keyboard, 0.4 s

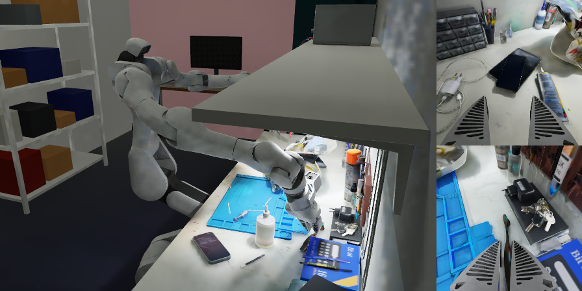R 312 675 1047, 37 83 42, 75 0 -67, 20. L 356 621 1868, 46 73 -50, -74 0 -67, 91. Base. Camera 709, 0 34 94, 100 0 0

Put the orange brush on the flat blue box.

R> a3 f14 s1 q1 j1
